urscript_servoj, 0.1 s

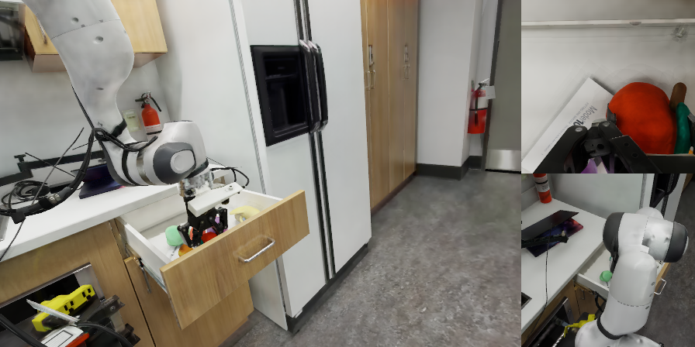R joints 13 26 3 -138 -6 164 -67, 460 142 83, 0 0 -100, -100 1 0, 58. Camera 185 -437 458, 62 73 -29, 72 -68 -15
servoj([0.2297, 0.4539, 0.0524, -2.4134, -0.1118, 2.8602, -1.1736])
rq_move(88)

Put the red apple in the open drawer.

servoj([0.2123, 0.4701, 0.0615, -2.3998, -0.1097, 2.8789, -1.1939])
rq_move(0)
